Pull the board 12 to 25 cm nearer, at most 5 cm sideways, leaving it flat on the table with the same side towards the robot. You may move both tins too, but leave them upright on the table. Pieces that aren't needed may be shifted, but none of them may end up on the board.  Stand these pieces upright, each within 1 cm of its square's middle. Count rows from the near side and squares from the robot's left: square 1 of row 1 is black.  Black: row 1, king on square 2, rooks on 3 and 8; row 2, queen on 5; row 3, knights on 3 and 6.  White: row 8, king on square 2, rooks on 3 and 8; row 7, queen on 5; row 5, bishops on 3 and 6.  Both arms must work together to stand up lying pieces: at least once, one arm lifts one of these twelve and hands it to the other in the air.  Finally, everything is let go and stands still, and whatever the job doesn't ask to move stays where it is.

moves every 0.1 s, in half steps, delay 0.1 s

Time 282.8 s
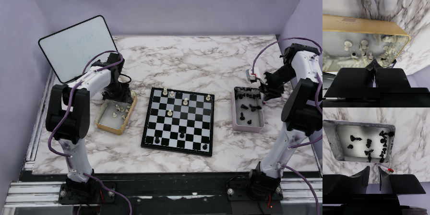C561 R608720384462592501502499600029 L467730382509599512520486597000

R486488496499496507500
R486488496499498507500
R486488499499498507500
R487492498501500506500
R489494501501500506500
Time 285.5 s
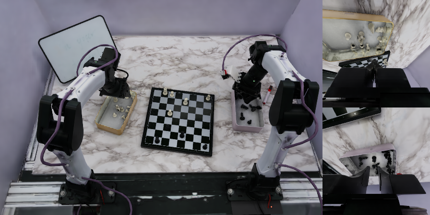C561 R590723382479598496530510595029 L467717383511596524520474595000

R505526504504502491500 L501500502
R503524505504502491500
R501524506505500493500
R502526504503500494500
R504522503502502492500
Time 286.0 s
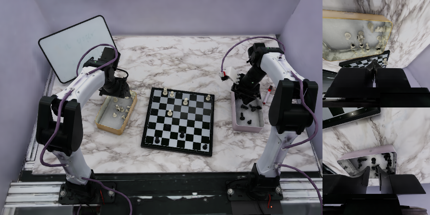C561 R589726382479598497530509595029 L467717383512596525520473594000

R505516504502502492500
R504516503502502492500
R504516500501502493500
R504516500501502493500
R504512500502502495500
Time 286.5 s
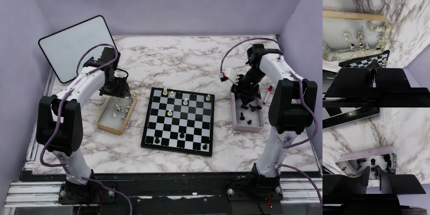C561 R589727383480598498530508595029 L467717383512596525520473594000

R504506503
R504502503
hold
hold
hold
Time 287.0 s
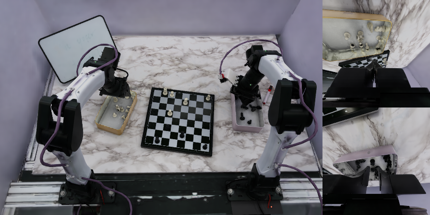C561 R590728383482598499531507595029 L467717383512596525520473594000

hold
R496502497498498501507
R495506498497498499507
R494516497494496501505
R493524495491496500500
R494524494491498500500
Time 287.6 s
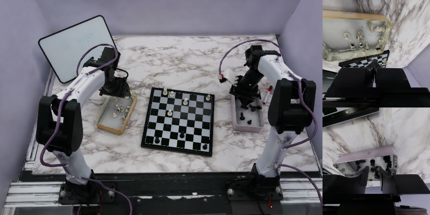C561 R589729383482598498531508595036 L467717383512596525520473594000

R495524496491498500500
R498520496494498501500
R498520496494498501500
R498522496494498501500
R498524496491498500500
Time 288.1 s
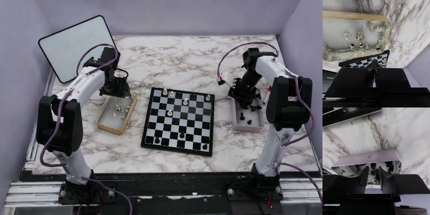C561 R589732382482598494530512595036 L467717383512596525520473594000

R497524495491498500500
R497520495494498501500
R497510499
R498504501
R497504499
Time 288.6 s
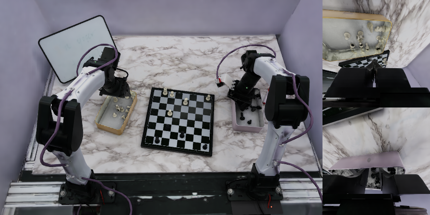C561 R589736381482598490530515594036 L467717383512596525520473594000

R499504498
R499504498498498501464
R499504498498498501464
R499504498498498501478
R499504498498500501484
R499502498498500501484
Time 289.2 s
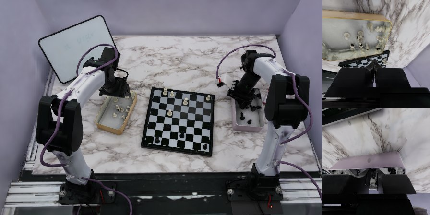C561 R589736381482598490530515594017 L467717383512596525520473594000

R497500499498500501484
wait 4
R500480500504500500490 L507498492504500500514
R501462502512500501490 L514496484510502502507
R502432504521500500490 L531488461523506501513
R504402507530500500490 L544468447538510500505
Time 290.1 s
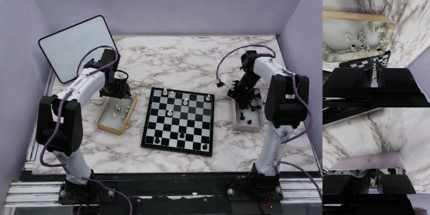C561 R589736381482598490530515594017 L467719381512596524521473594008

R504404507530500500490 L543456461538510500507
R499406503527504499490 L546446471547508500513
R493420495521510500490 L544452477550506501512
R491438491513510500490 L534472471541502501508
R469450485504522500490 L542462464545504499512
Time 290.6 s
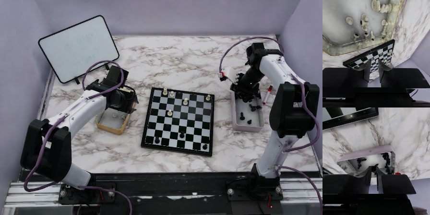C561 R588723383482598504531502595017 L476716368516590541530456585026

R451460481496532500490 L542454473551502498512
R452466482494532501490 L534462475545502499509
R447466485493538499490 L542458469547504500500
R448470487490544498490 L541454471551500498500
R455474488490540498490 L533464473545498499500
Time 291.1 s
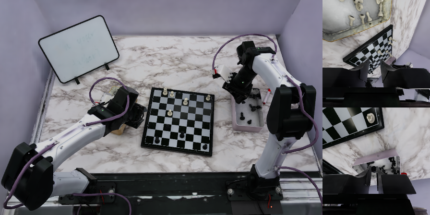C561 R579719379482598501542507590017 L485712358520579558536439570037

R448480487487542500490 L538458469546500496500
R446482483484546500490 L535454472550498496500
R454482486487542500490 L528460476546496496500
R444482484487542500490 L534456466547498495500
R440480482485544501490 L533450469550496492500
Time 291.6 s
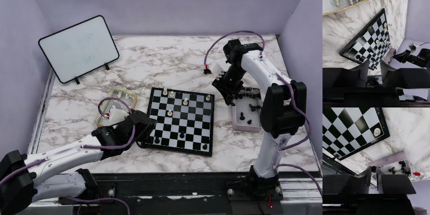C561 R569718376482598494559515579017 L494709346527564572543425550037

R448480487488540502490 L525456475544494493500
R437480484486544503490 L530460484543494491500
R431480480481548503490 L526462502543492491500
R418478478479554502490 L521482536534490491500
R411480477477556503490 L522500559525492496500
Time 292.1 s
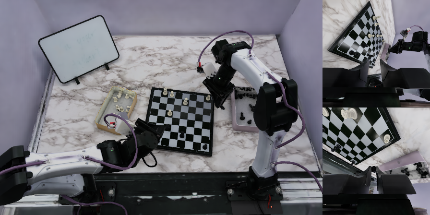C561 R557717372481597488575523563017 L501706340532547582544416531037

R411478473475558504490 L512496557516492496500
R412476474474560502490 L507486539512494493500
R410476475474560502490 L510476510510502493500
R408476476476560501490 L510480502508502494500
R407476475474560502490 L506488499505502497500
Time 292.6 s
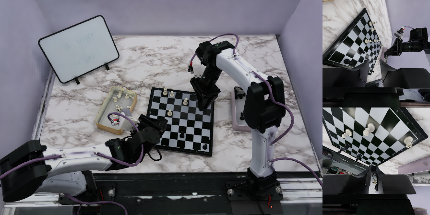C561 R541716367475595479589531534017 L503707347528541587543414527037

R408476476475560504490 L504490500505502497500
R408474481475560504490 L502492499
R406476482475560504490 L502494499
R429478495484546504490 L500496500
R432480500487542505490 L500496500
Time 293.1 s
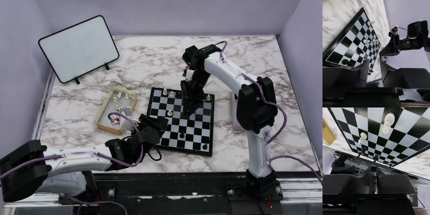C561 R525715360469591471594533501017 L503706348529539587542413525037

R437480504489540506490
R435480505490538507490
R447482508495530507490
R455484508497526506490
R462486509496524505490
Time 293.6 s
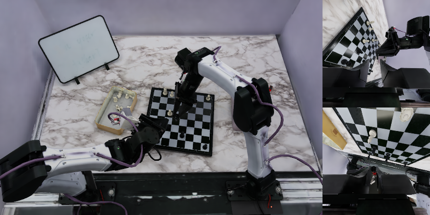C561 R516714357463588469593532481017 L503706348530539587542412525037

R464486508496522505490
R464486505497520506490
R467488506498518505490
R469488505498518505490
R471488504498516505490
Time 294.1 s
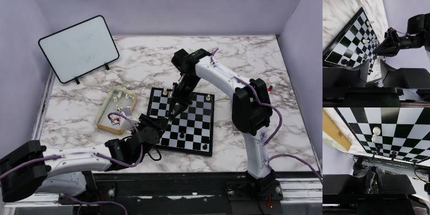C561 R511713356461587469590530470017 L503706347530539587542412525037

R474488502498516505490
R481490503498512505490
R487492505500508504490
R492492506502506504490
R494492506502506504490
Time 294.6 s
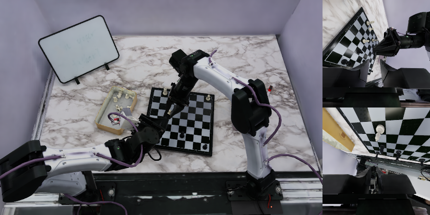C561 R508713356459586469589530465017 L503706347530539587542412525037

R494492506503504505490
R494492506503504505490
R496492505
R497492504
R499490503
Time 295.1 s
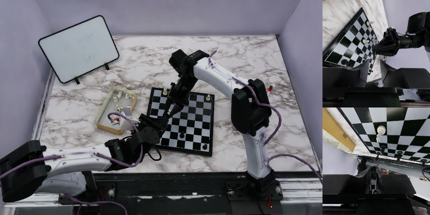C561 R507713357457585470588531463017 L503706348529539587542412525037

R501490502
R503490501
R503490501
R503490501
R501490502
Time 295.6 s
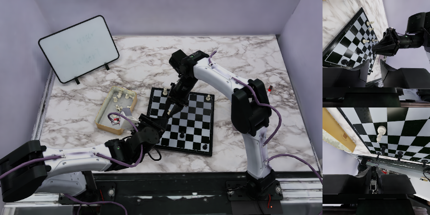C561 R507713357457585470587531463017 L503706348529539587542412525037

R500492500
R500496500
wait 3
L502498504
L506498506500498500500
L508500514498496501500
L509502522497494504500
L509500522498494501500
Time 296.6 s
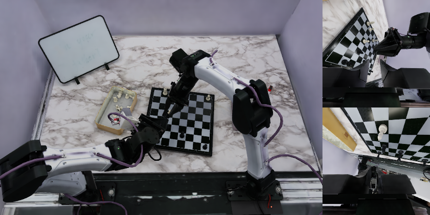C561 R507712357456585471587532464017 L503707348529539587542413525037

L513494525500494500500
L512486527501492497500
L515486533501492497500
L513482529501492497500
L513484529501492497500
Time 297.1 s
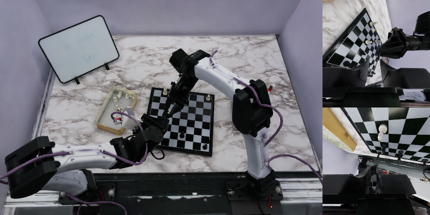C561 R507712357456585471587532464017 L504710349526542587546415527037

L513484529501492497500
L511486528501494497500
L509488525501494497500
L509484520500496496500
L511484517
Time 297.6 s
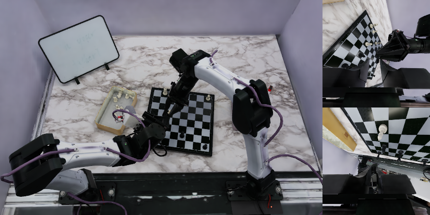C561 R507712357456585471587532464017 L504710352523543587546416529037

L511482517502496495500
L510484515
L509486513
L505490509
L502496504
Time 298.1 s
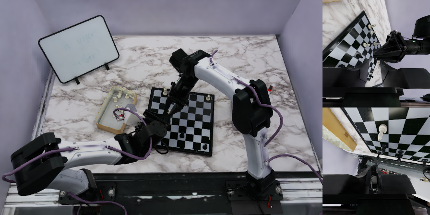C561 R507712357456585471587532464017 L505708353523542588544415529037

hold
hold
hold
L502500499500502500462
L502500499500502500462
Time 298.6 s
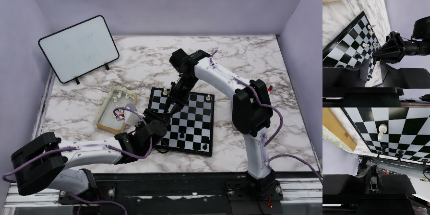C561 R507712357456585471587532464017 L506708354523542588543415529030

L502500499500502500477
L502498499500502500492
L502498499500502500492
L502498499500502500492
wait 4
R500500500500500500514
R500500500500500500512
R500500500500500500511
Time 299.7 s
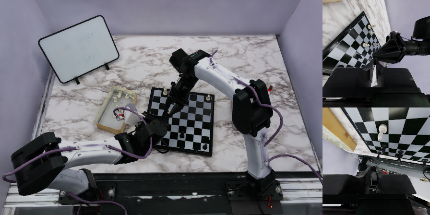C561 R507712357456585471587533463023 L506708354523542588544415529008

hold
hold
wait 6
R510482506
R521462514
R535450520503502496500
